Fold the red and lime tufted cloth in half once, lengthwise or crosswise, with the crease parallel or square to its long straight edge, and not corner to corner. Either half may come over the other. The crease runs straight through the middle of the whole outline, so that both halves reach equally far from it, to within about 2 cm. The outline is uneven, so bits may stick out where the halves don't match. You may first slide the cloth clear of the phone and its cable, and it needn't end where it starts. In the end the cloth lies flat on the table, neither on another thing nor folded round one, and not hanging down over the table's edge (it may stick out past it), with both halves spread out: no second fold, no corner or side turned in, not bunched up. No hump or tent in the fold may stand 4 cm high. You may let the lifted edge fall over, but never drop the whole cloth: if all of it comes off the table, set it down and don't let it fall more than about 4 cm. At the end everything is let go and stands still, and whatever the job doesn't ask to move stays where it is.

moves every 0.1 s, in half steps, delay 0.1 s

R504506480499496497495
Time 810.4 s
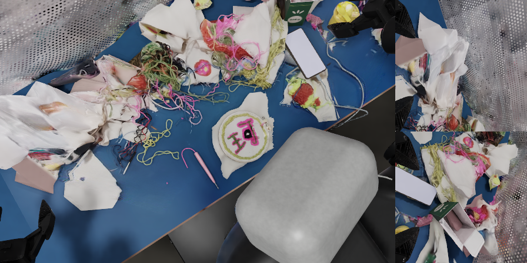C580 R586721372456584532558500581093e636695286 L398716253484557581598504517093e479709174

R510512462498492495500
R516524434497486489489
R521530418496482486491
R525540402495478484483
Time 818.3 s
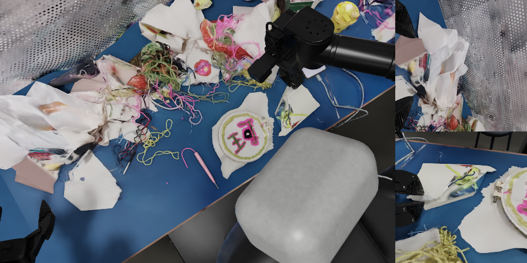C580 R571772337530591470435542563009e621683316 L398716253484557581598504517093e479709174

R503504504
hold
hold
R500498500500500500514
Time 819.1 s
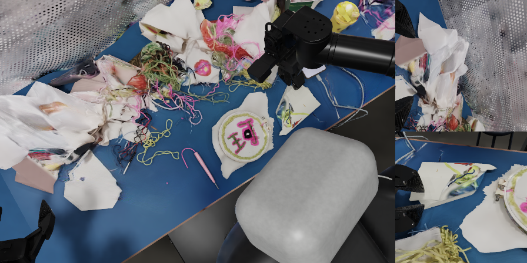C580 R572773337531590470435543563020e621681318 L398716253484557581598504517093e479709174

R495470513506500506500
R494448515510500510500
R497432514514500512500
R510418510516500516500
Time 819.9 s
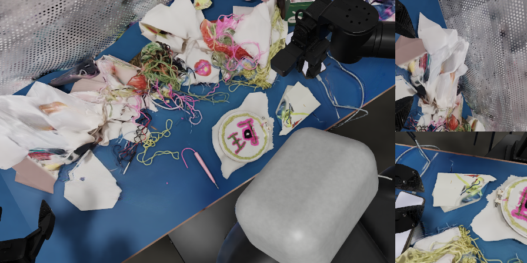C580 R575750340516597485430522568021e637662318 L398716253484557581598504517093e479709174

R507490499
hold
hold
hold
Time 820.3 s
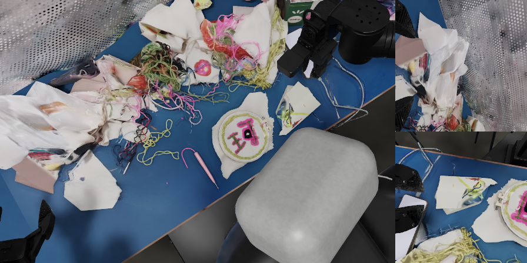C580 R576748340515598486430520568021e640658317 L398716253484557581598504517093e479709174

hold
hold
hold
hold
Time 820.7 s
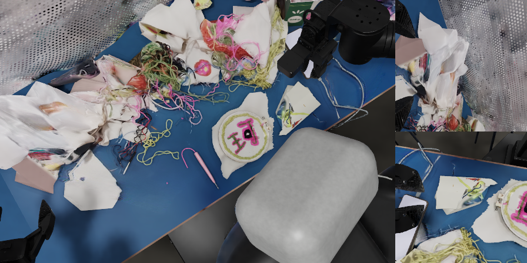C580 R576748340515598486429520568021e640658317 L398716253484557581598504517093e479709174

hold
hold
hold
hold
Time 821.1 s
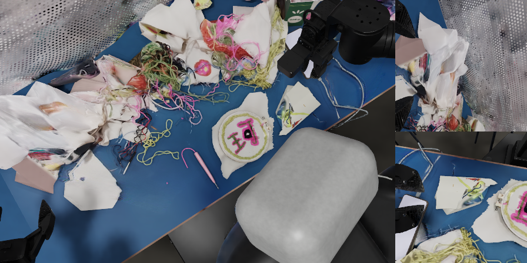C580 R576748340515598486429520568021e640658317 L398716253484557581598504517093e479709174

hold
hold
hold
hold
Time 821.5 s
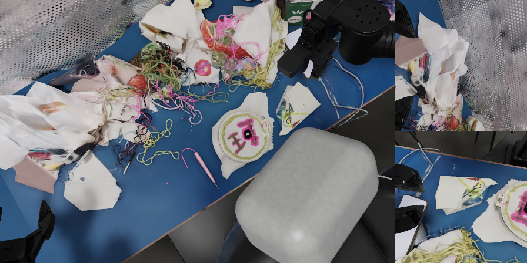C580 R576748340515598486429520568021e640658317 L398716253484557581598504517093e479709174

done
